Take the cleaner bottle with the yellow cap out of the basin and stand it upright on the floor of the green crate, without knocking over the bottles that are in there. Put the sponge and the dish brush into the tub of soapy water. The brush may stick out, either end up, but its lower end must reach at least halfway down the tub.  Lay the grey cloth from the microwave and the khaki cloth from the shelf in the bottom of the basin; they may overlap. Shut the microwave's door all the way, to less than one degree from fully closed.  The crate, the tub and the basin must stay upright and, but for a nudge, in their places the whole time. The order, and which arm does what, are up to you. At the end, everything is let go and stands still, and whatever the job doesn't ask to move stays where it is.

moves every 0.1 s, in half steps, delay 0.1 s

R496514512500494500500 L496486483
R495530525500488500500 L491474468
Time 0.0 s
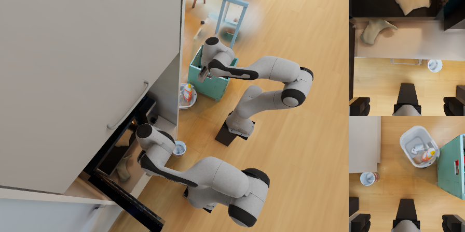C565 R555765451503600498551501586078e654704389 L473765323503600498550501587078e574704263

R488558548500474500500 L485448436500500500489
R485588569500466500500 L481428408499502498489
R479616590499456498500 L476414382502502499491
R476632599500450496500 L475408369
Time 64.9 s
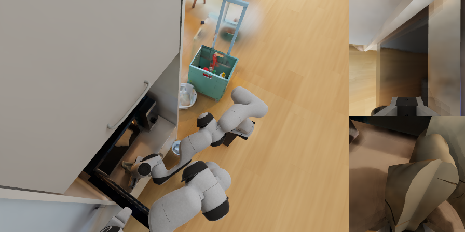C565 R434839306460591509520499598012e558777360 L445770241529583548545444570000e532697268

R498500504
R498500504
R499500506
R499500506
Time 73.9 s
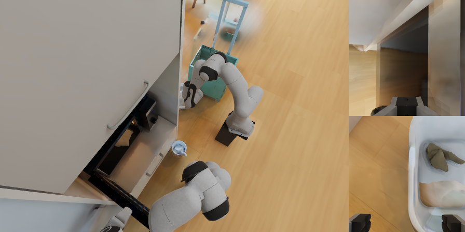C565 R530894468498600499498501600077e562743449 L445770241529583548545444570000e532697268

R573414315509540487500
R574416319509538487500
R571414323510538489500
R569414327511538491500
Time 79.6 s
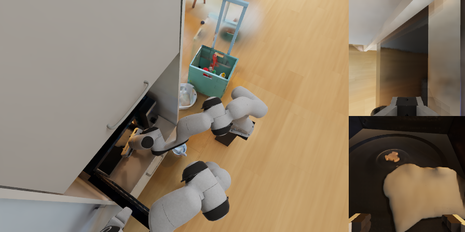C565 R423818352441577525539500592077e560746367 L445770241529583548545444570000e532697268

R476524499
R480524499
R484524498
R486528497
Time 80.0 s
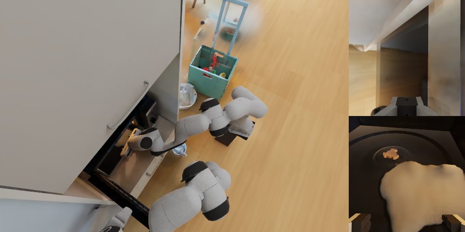C565 R421822353441577525538499592077e558749367 L445770241529583548545444570000e532697268

R487526499
R486522497
R486516497
R488514496
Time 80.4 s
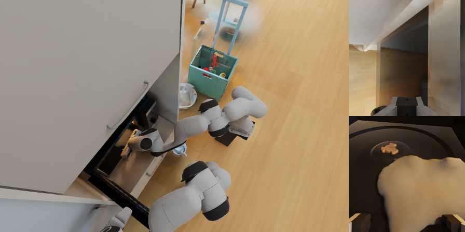C565 R421825353442577525538498592077e558751367 L445770241529583548545444570000e532697268

R489514498
R489516498
R489518498
R491520497
R491524497
R491526497499504503460
R491528497499504503460
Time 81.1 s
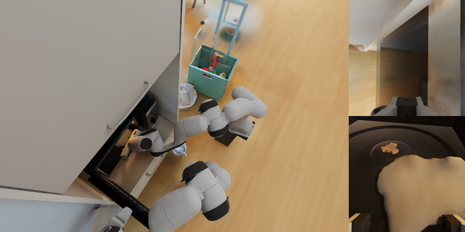C565 R420825353442577525538499592061e557752367 L445770241529583548545444570000e532697268

R492526498499504503460
R499534503499506498460e489526502
R500540504501506497460
R499536503501506497460
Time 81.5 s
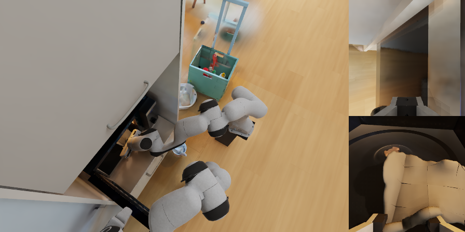C565 R419824352440576524538500593040e557752367 L445770241529583548545444570000e532697268

R499536503501504497460
R499536503
R499536503
R499536503
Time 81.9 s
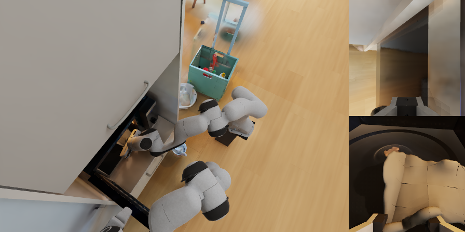C565 R419823352440576524538501593040e557752368 L445770241529583548545444570000e532697268

R499536503
R500500500500500500490
hold
hold
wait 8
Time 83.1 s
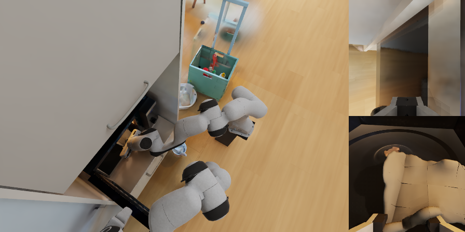C565 R419824352440577524538501593040e557752368 L445770241529583548545444570000e532697268

hold
hold
hold
hold
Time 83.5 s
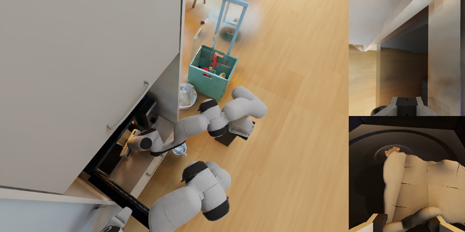C565 R419823352440576524537500593040e557752368 L445770241529583548545444570000e532697268

hold
R510486493
R519470485
R538442471
R557416459499502498490
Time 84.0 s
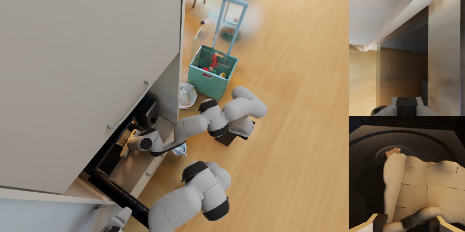C565 R420822350439576523537501593040e559749367 L445770241529583548545444570000e532697268

R589392450496506491490
R615378450496510483490
R642378454493514474490
R660384461490516466490
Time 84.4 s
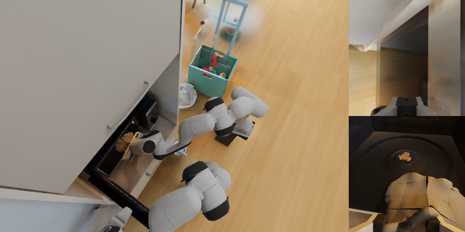C565 R431807340444580523539501592040e567737366 L445770241529583548545444570000e532697268

R675408475485514462490
R680432488484514460490
R691470508480510458490
R697496521477506458490
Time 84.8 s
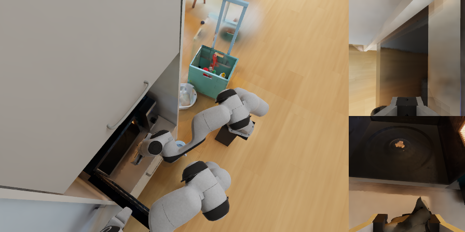C565 R454794334460589522545497590040e581720369 L445770241529583548545444570000e532697268

R694518532476504459490
R690526537474504460490
R669524534474502464490
R650520529477502467490
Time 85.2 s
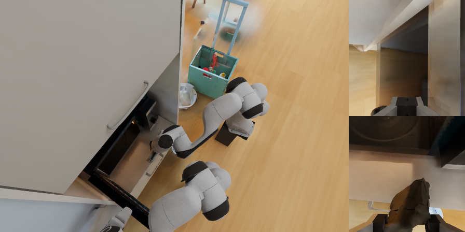C565 R479797338477596515546497589040e591708378 L445770241529583548545444570000e532697268

R615512523481500474490
R587508517484500479490
R554502510487500487490
R534500504489500490490
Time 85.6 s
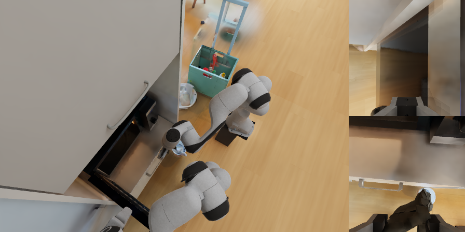C565 R492799341486598510546497589040e597703386 L445770241529583548545444570000e532697268

R520500501490500492490
R514500500491500494490
R513500499491500494490
R513500499491498494490
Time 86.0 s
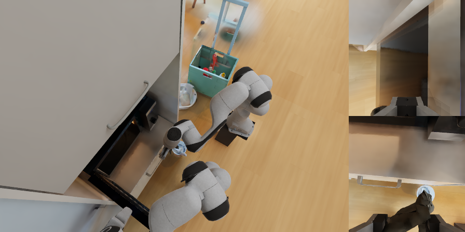C565 R493799341487599509546498589040e598702387 L445770241529583548545444570000e532697268

R510498501492500495490
R508496505
R503496505
R502498503
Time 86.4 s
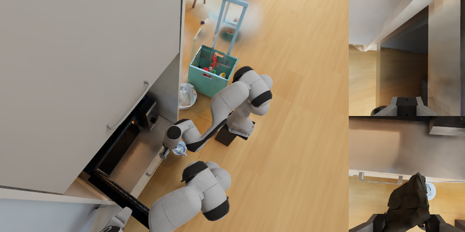C565 R495799341489599506546500589040e598702388 L445770241529583548545444570000e532697268

hold
hold
hold
hold
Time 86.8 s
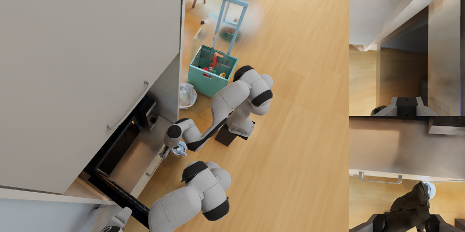C565 R495799341489599506546500589040e599702388 L445770241529583548545444570000e532697268

hold
hold
hold
hold
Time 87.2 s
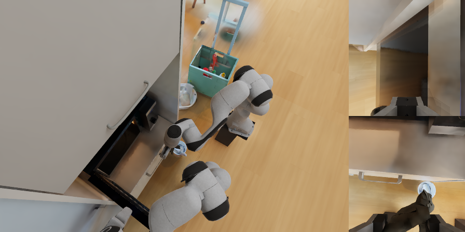C565 R495799341489599506546500589040e599702388 L445770241529583548545444570000e532697268

hold
hold
hold
hold
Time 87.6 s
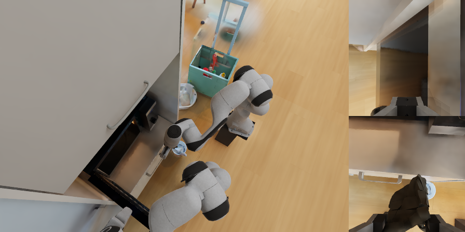C565 R495799341489599506546500589040e599702388 L445770241529583548545444570000e532697268

hold
hold
hold
R509516511502498499490 L509500513
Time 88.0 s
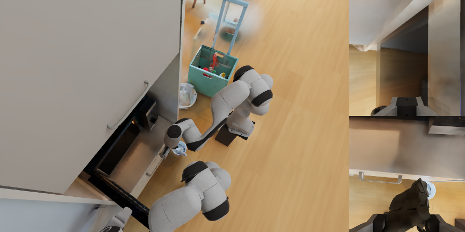C565 R495799341489599506546500589040e599702388 L445770241529583548545444570000e532697268

R521530522502498496490 L517500527
R544558543503498493490 L526500540502500503500
R565578560502498492490 L535500551
R588600581502498489490 L547500562502500511500
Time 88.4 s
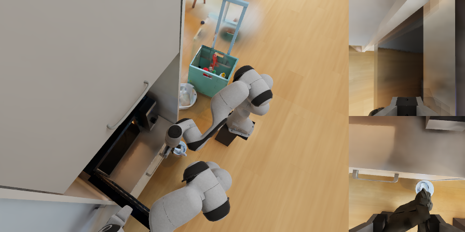C565 R499806345492599507546497589040e599702389 L446770245530582549545443568000e535697267

R608610594500496486490 L553502568505500518500
R622614604499496484490 L560502585508502528500
R628612606499496484490 L566504598512502533500
R629612605497496485490 L567504607509502537500
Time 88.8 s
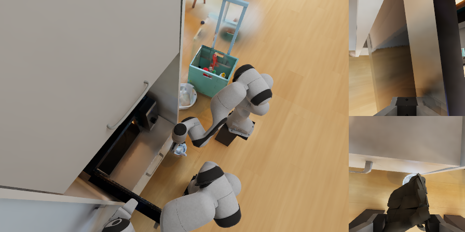C565 R514826360500599510545491589040e598701390 L451770254525582551552444565000e549698262

R630612602496496483490 L565504612508502538500
R626612599496496483490 L558504615506500539500
R620614601497494485490 L552504614503500538500
R599608610500486488490 L543506615502498537500
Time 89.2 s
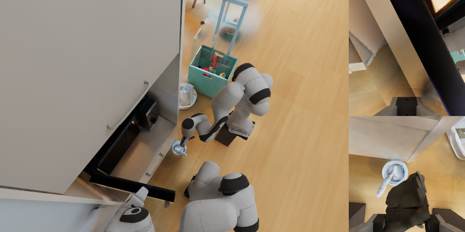C565 R532843376508599509543489590040e596702390 L458769269512583555563451560000e567703256

R584606615501480490490 L538506614502496537500
R557592630500468493490 L533508614501494535500
R539580637498458494490e408538524 L531506618500492533500
R512560652495446496490 L531506618501490531500
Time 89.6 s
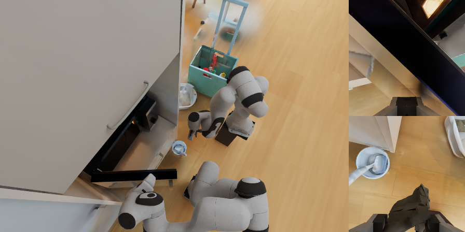C565 R543857396510599510529487595040e588706391 L460770285499584555571462560000e580710254

R495546658492436498490 L533506617500488529500
R479532666489428502490 L530506616498486527500
R470526667488424503490 L529504615497486525500
R463524664486420504490 L524504615498486523500
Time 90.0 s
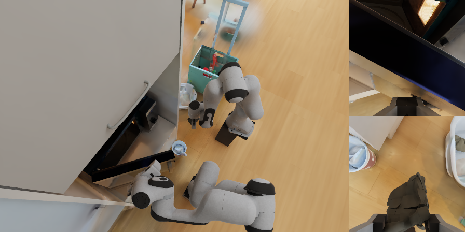C565 R542862423506599509496491599040e577710405 L463770301486584552572473564000e587714253

R456524664486418504490 L520504616498484523500
R449526664487418506490 L513504616499484520500
R447530665487418506490 L507504614498484518500
R446532663487418506490 L501504612496482517500
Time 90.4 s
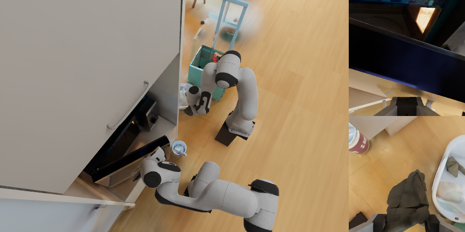C565 R537864451500600505456495590040e576714428 L464769318474584548571483569000e588715254

R444534665486418504490 L491506608495482515500
R444534667486418504490 L480510606493480512500
R440532669484418505490 L470516608492480510500
R439542661486420504490 L462516603491478508500
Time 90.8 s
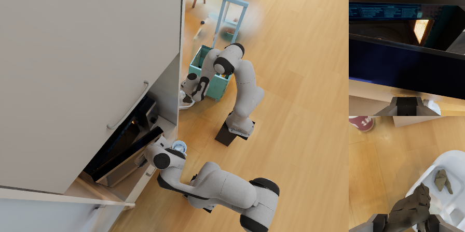C565 R532867478498600498423499564040e582721451 L464769332463583542565491575000e585711257

R437554650487422506490 L456512602491478508500
R436586615489428505490 L453508593490478507500
R438616585491434504490 L448506581490478507500e445454607
R440650548494440502490 L449506561492482505500
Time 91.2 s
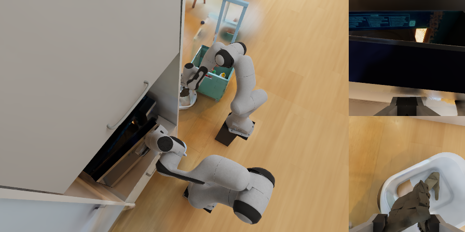C565 R527875499498600492405500531040e587735468 L460770346456583535558497581000e579705268

R442674525497446502490 L453504545493486504500
R452670521498456501490 L458504534498492504500
R459660529500466500490 L461502528499494503500
R465638546503476501490 L462502527
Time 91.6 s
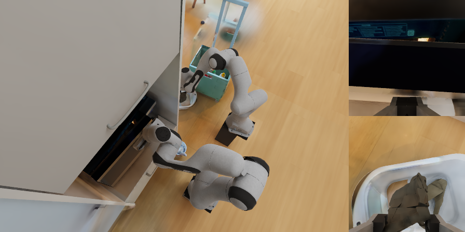C565 R522900500499599488400500509040e583756476 L455770351454584531554499584000e575702276

R469622558504484500490 L462502527
R475612568506490498490 L464502528
R477608572506492498490 L464504528
R477606572504494500490e506640498 L470504524
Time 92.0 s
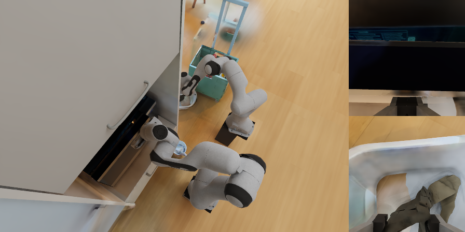C565 R521918506500599488400500503040e580776478 L453770352455584530554499584000e572700278

R478606569e507644488 L473504520
R478588557 L474504519
R478570547 L476504518
R477540534503500501539 L476504518
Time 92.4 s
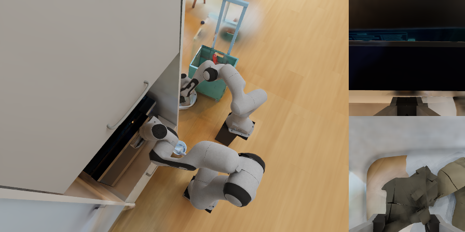C565 R521932513500599489400501501040e580791477 L452770353455584530554499584000e571700279

R477518524501500502539 L476504518
R482506516500500500537 L476504518
R485502510500500500515 L476504518
R487498509 L476504518
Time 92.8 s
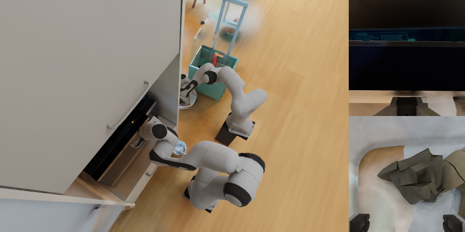C565 R520935515500599490400500502080e581796476 L452770353455584530554499584000e571700279

R487496509 L476504518
R489496509 L476504518
R493498507 L476504518
R498500504 L476504518
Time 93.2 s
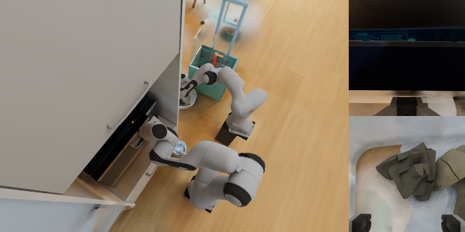C565 R518934516500599490400500502076e580797475 L452770353455584530554499584000e571700279

L476504518
L476504518
L476504518
L476504518
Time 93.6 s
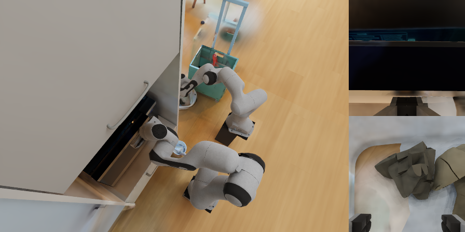C565 R518934516500599490400500501076e581798475 L452770353455584530554499584000e571700279

L476504518
L476504518
L476504518
L476504518
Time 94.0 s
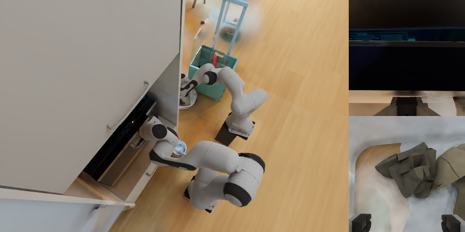C565 R518934516500599490400500501076e581797476 L452770353455584530554499584000e571700279

L476504518
R501482502 L471504521
R502464506 L466504524
R502432511 L461504528
R504404514 L457504530
R513380501 L459504529
R521366489 L462504527
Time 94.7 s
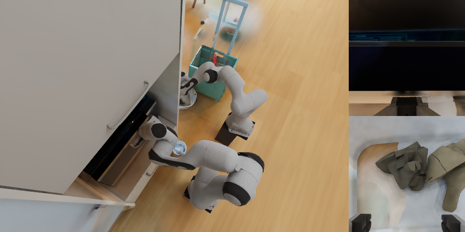C565 R516926520498600491400498502076e582790477 L451770354455584530554499584000e569700280

R534360464 L467504523
R544358446 L473504517
R547372436 L484506513
R500500500500500500500 L500500500
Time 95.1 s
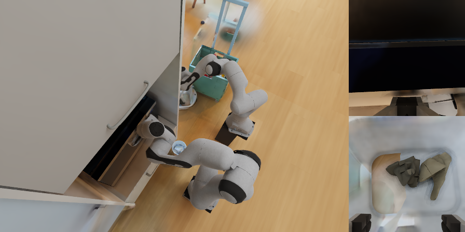C565 R517908518499600491400499501076e583775480 L448769355453583530553499585000e567699281

R500500500
R494524509 L502500499
R498526504 L503498498
R498520504 L505498497
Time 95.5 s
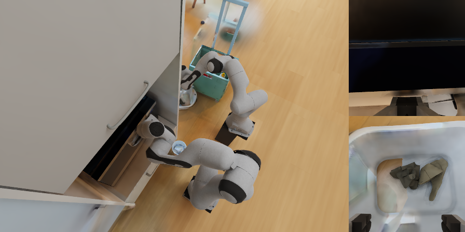C565 R518907517499600490400499502076e584770480 L448769355453583530553499585000e567699281

R498512504 L507498496
R496506505 L508496495
R498504504 L510496493
R497504502 L512496492
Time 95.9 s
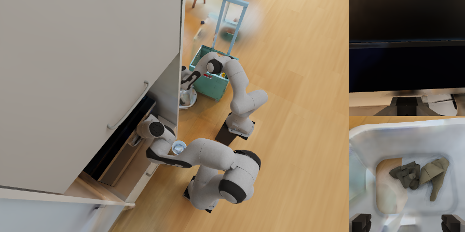C565 R517907518499600491400499502076e584771480 L448769355453583530553499585000e567699281

R497504499 L513494491
R499504498 L515494490
L515494490
L517494489
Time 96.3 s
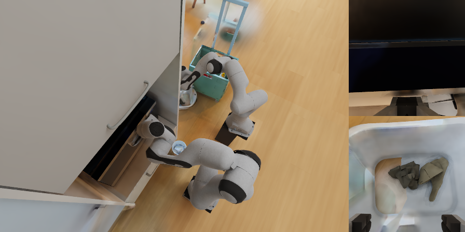C565 R517908517499600491400499501076e584772480 L448769355453583530553499585000e567699281

R502500503 L518492488
R502500503 L518492488
L518492488
L518492488
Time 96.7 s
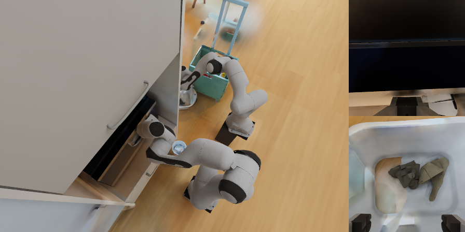C565 R517908518499600491400499501076e583772480 L448769355453583530553499585000e567699281

L518492488
L518492488
L518492488
L518492488
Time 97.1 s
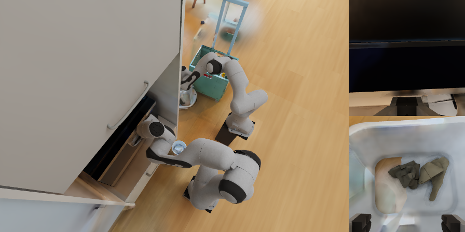C565 R517908518499600491400499501076e583772480 L448769355453583530553499585000e567699281

L518492488
L534486476
L550478463
L573466443
L597458425
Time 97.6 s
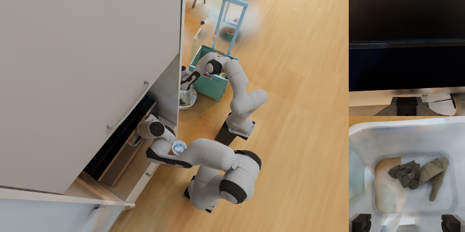C565 R517908518499600491400499502076e583772480 L449768354454584529553500585000e571700280

L611454414
L619456411
L607468422
L591480434
